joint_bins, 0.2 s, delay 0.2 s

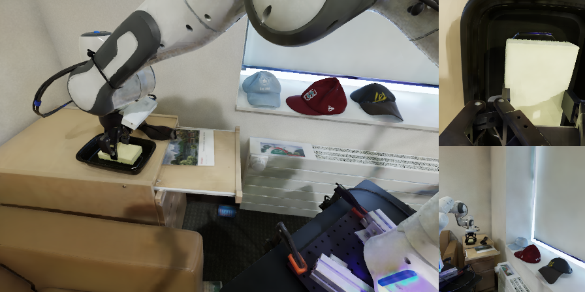R joints 26 62 3 -70 0 135 -19, 671 365 38, 3 6 -100, -70 71 3, 57. Camera 81 410 506, 62 -46 -64, -55 -83 7

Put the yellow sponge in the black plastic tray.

127 127 129 126 128 130 127 49
